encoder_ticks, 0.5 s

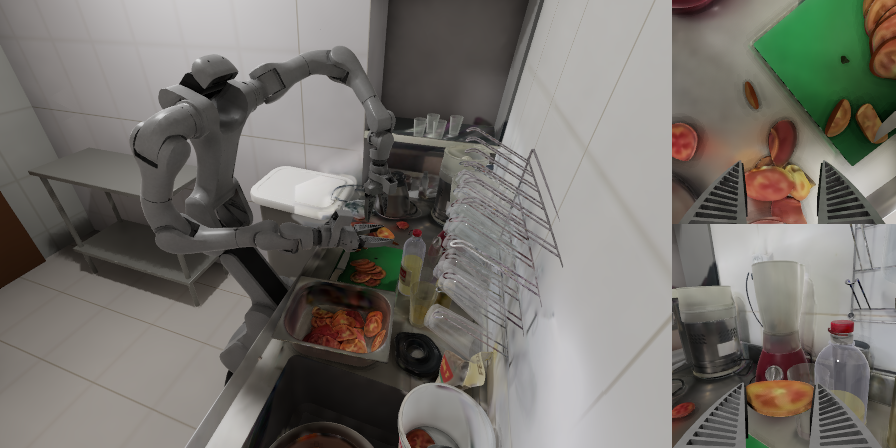R joints -92 -4 -22 -117 -5 -16 16, 499 110 210, 77 61 -19, 61 -79 -6, 66. L joints -50 57 152 -105 -96 51 -1, 411 354 120, 1 0 -100, -61 -79 -1, 75. Camera 656 -802 878, -28 77 -56, 94 34 0
996,2007,1793,719,1993,1862,2235,66,1484,2699,3774,851,955,2633,2037,75

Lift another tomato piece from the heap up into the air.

991,2004,1823,712,2004,1861,2233,61,1551,2679,3765,879,999,2589,2015,77
